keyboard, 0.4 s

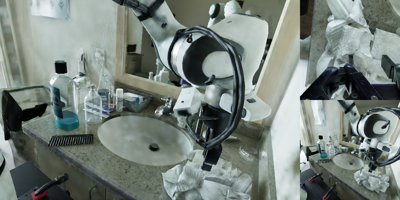R 183 314 368, 1 100 3, 31 -3 95, 50. Camera 427, 4 39 92, 100 -10 0

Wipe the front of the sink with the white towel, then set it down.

> a1 r66 z37
